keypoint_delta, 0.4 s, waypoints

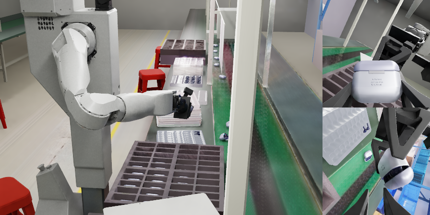R 124 638 1693, 36 52 77, 17 -85 50, 19. L 115 646 1748, 18 -24 -95, -88 -46 -5, 58. Camera 877, 0 34 94, 100 0 0

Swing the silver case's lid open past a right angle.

R482529501509470521515456508 L500500500510505501490495499
